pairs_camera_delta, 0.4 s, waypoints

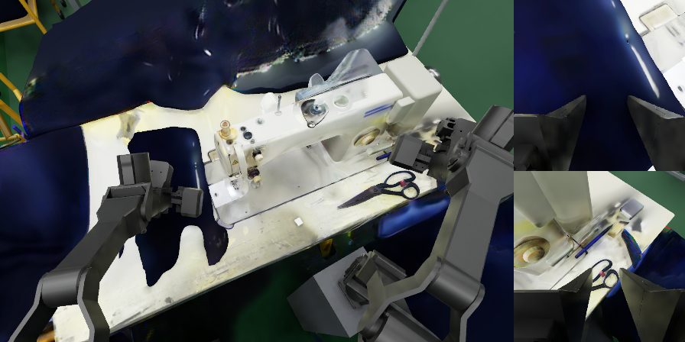R 369 -20 642, 23 -12 97, 92 35 -17, 32. L -209 57 751, 9 -7 99, 99 13 -8, 50. Camera 718, 0 -45 -89

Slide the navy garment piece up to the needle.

R: position x=+0 y=-1 z=+0 rotation rx=+0.0 ry=-0.2 rz=-0.2 | L: position x=+5 y=-18 z=+9 rotation rx=-0.5 ry=+0.1 rz=+0.2 grip=+1
